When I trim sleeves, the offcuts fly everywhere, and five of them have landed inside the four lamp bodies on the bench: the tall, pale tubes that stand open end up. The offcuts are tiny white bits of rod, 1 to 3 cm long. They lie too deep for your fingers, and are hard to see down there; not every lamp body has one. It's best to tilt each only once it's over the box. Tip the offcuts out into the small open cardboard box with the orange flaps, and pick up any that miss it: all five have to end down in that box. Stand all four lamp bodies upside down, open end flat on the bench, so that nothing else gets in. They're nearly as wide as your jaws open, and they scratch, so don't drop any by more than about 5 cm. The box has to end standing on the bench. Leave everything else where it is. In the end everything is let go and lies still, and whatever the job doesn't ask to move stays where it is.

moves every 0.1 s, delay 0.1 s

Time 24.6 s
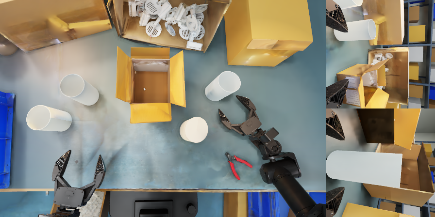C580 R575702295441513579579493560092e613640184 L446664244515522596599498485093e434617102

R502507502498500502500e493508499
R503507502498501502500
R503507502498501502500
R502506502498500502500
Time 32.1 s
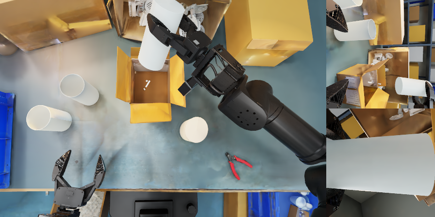C580 R498617336431502572437449442083e605615227 L446664244515522596599498485093e434617102

R491496489507500495490
R490496488509500493490
R488497486509499492490
R494497493505500496490
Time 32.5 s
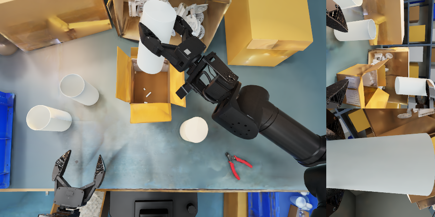C580 R494616331431500572433464436083e605615227 L446664244515522596599498485093e434617102

R495498494505500497490
R495498494505500496490
R494499493504500496490
R495498494504500497490
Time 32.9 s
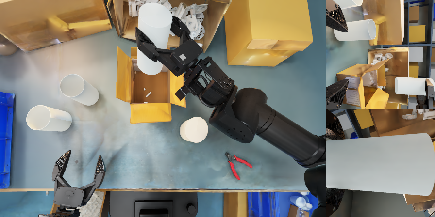C580 R492615329431500572431472434083e605615227 L446664244515522596599498485093e434617102

R495499494504500497490
R495499494504500497490
R495498494504500497490
R496498495503500498490
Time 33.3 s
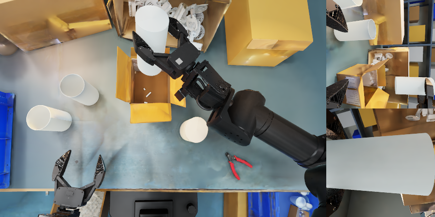C580 R491616327431499573429479433083e605615227 L446664244515522596599498485093e434617102

R497498497
R498498499
R499498499
R499498499
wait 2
R511499499
R523499498501500500490
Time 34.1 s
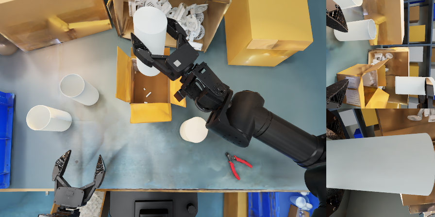C580 R490615326431498572429482432083e606614227 L446664244515522596599498485093e434617102

R533501499501500499490
R534501498
R536500499501501499490
R536501498
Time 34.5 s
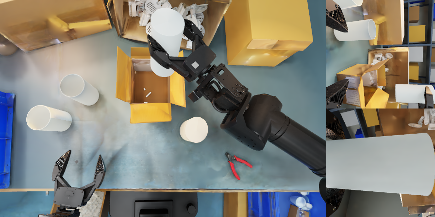C580 R504615325431498572429484431083e614612220 L446664244515522596599498485093e434617102

R535502498501500499490
R535502498501500499490
R536503499501501499490
R536505498501501499490
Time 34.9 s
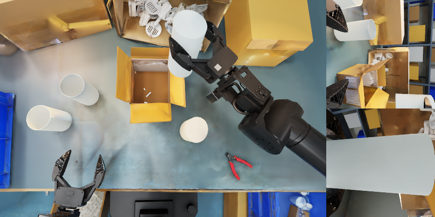C580 R518615324431497572429486431083e620609212 L446664244515522596599498485093e434617102

R535508497501501499490
R535511498501502499490
R533518499501502498490
R530524498501502498490
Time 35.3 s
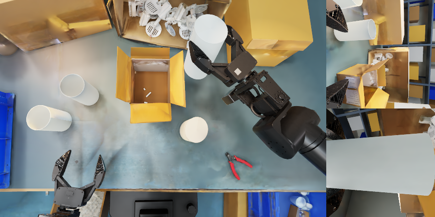C580 R529617323431496572428489431083e624607206 L446664244515522596599498485093e434617102

R525531497501502498490
R521534496501502498490
R516537496500503498490
R515538497500503499490e498516494
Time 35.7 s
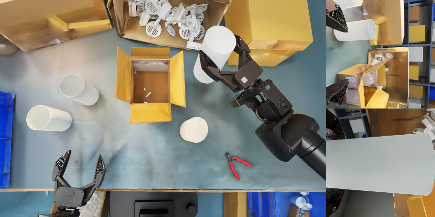C580 R538628322433496574426492433083e625609203 L446664244515522596599498485093e434617102

R511538497500502499490e496518495
R510538497500502499490
R509536497500502499490
R508538497500502499490
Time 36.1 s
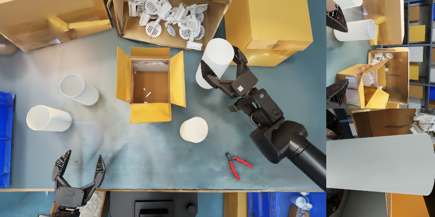C580 R542642320435495576424495435083e623616201 L446664244515522596599498485093e434617102

R507539497500502499490
R506539497500502498490
R506539497500502498490
R506538497501502498490
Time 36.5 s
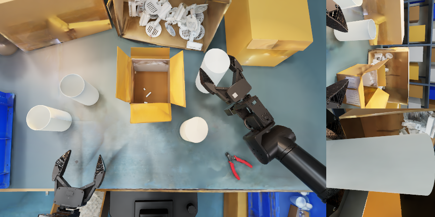C580 R544655319437495577423497436083e620622202 L446664244515522596599498485093e434617102

R506539497
R505538497500502499490
R504525498
R502521499
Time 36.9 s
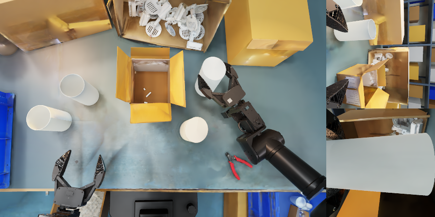C580 R545669318438495579421499438083e615630203 L446664244515522596599498485093e434617102

R503518500
R502521499
R502517499
R501511500
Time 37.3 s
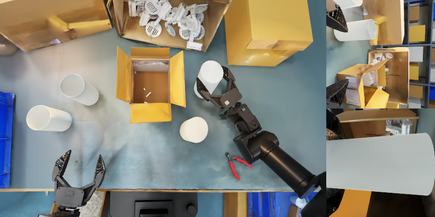C580 R546674318438495579421499438083e612633203 L446664244515522596599498485093e434617102

R501509500
R502509500
R502510500
R502508500
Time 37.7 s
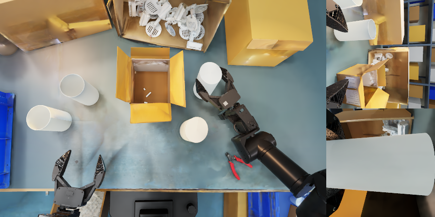C580 R546677318438495579421499438083e610635204 L446664244515522596599498485093e434617102

R501507500
R501508500
R501508500
R502505500
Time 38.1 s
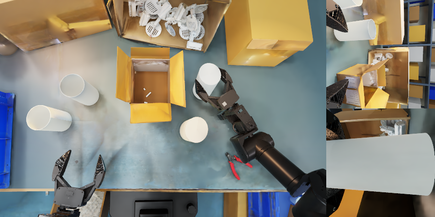C580 R546680318438495579421499438083e609637204 L446664244515522596599498485093e434617102

R502502500
R502501500
R502501500
R502501500
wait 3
R500500500501500499514 L492507502
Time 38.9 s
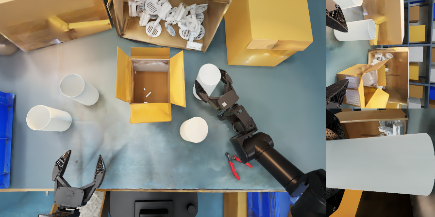C580 R546681318439495579421499438083e609637204 L446664244515522596599498485093e433617102

R500500500501500499510 L484514505501499500500
R500487500500500500508 L478519507e472513511
R500475500 L476521508501498501500e464512514
R500464500 L480519507
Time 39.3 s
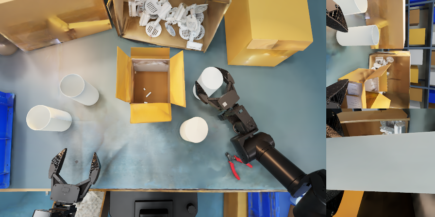C580 R547676318439495579421499439092e611634203 L438671246513521597599498488093e428621105

R499462499 L483516506501500500500
R499462498 L484513505e479507511
R506468490 L480517506501499501500e476508513
R513475481 L478521507501499501500
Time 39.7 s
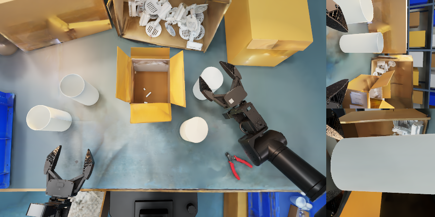C580 R547663317439495579421500439092e618626201 L432676248512520597599498488093e421624108

R518492476 L475522508501498500500
R518505474 L475521508502498500500
R510511482 L475521508e489515515
R503507492 L475522508501498501500e488514516
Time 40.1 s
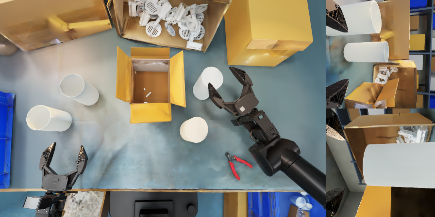C580 R554660309439495579421500439092e624620196 L421686251509518598600498491093e417631114

R498501498 L476522508
R499501499 L476522507501498500500
L475522507
L475522507501498500500
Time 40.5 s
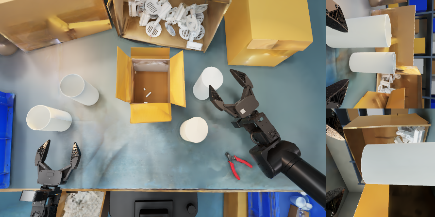C580 R554660309439495579421500439092e624620195 L413694253508517598600499493093e415636119

L484513505
L486511505501499501500
L486511505
L485514505501498500500
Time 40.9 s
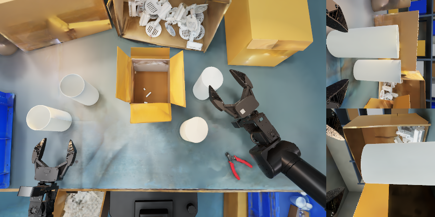C580 R554660308439495579421500438092e624620195 L406700255506516599600500494093e415640124

L491507504
L493506503
L493506503
L493507503
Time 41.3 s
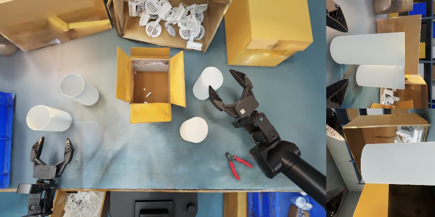C580 R554661308439495579421500438092e624620195 L401704256504515599600500496093e415644127

L494505503
L495504503
L495503503
L496503502501500500500
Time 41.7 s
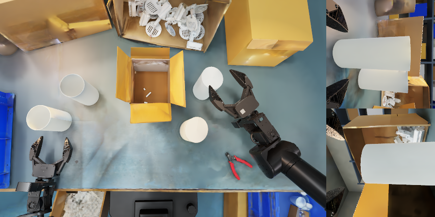C580 R554661308439495579421500438092e624620195 L399706257504515599600500496093e415645129

L496503502
L497503502
L498501501
hold
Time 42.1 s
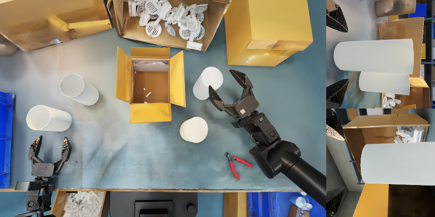C580 R554661308439495579421500438092e624620195 L398707257504514599600500496093e415646130

hold
hold
L502503513
L505507525
L505507533
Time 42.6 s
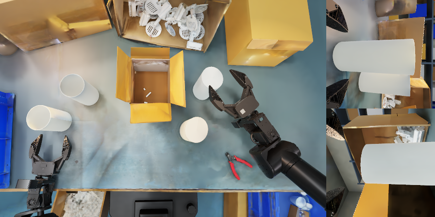C580 R554661308439495579421500438092e624620195 L398707260504514599600500496093e415648133

L503505533
L501504533
L502504533
L501503525
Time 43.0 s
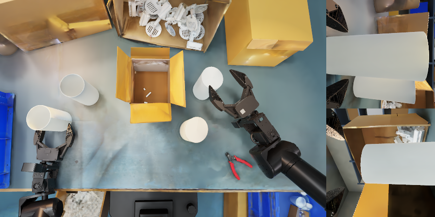C580 R554661308439495579421500438092e624620195 L399710274504514599600500496093e415653142

L501502516
L500502507500499500493
L500501503500499500493
L501501500500500500486
